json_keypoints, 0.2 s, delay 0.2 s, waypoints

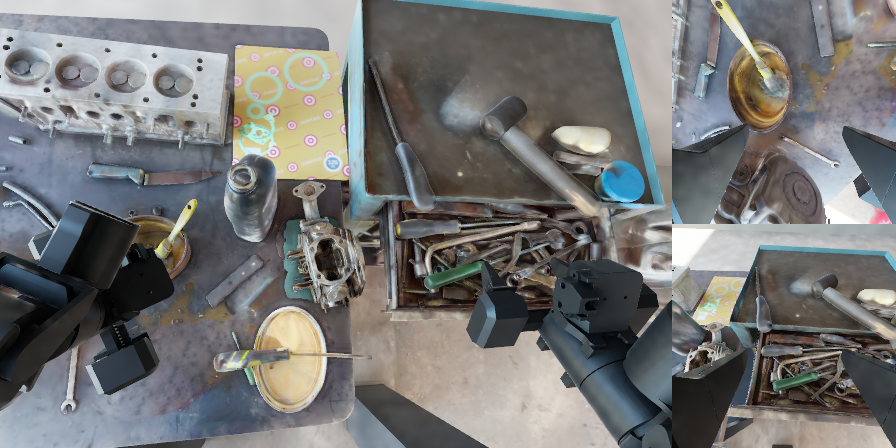R 350 -304 286, 77 2 -64, 3 -100 1, 86. L 339 192 174, 18 10 -98, -89 -40 -21, 86. Camera 298 -19 696, 25 -14 -96, -4 -99 14
{"right": {"points": [257.9, -305.7, 363.2, 348.3, -250.7, 285.7, 351.6, -356.7, 286.9]}, "left": {"points": [316.6, 180.5, 291.6, 291.2, 170.9, 163.2, 385.8, 213.5, 185.2]}}

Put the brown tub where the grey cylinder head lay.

{"done": true}
